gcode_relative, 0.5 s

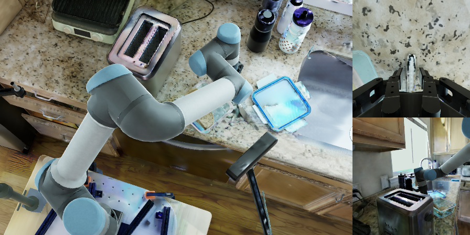R 640 -285 27, -17 -14 -98, 77 -63 -4, 28. Camera -42 -302 1508, 32 10 -94, 31 -95 0

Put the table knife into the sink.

G91 G1 X-4.7 Y-7.6 Z7.3 A2.0 B-1.5 C-0.9 S27.9
